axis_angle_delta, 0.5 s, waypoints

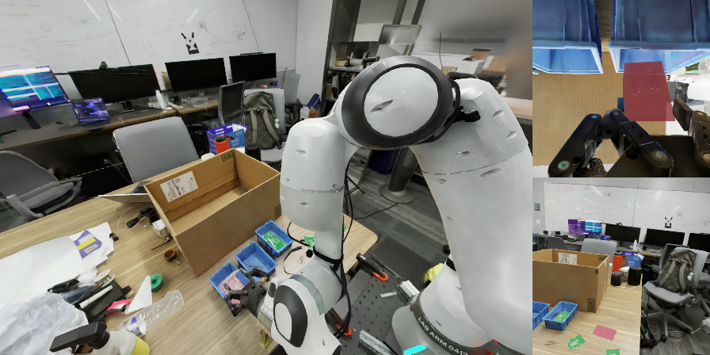R 431 307 110, 93 14 -35, -15 99 0, 57. Camera 99 395 738, 65 -47 -59, -62 -79 -5

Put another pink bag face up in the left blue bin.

position: 0.6 0.6 -1.6; rotation: -0.21 0.32 0.92 1.0; gripper: 1.8
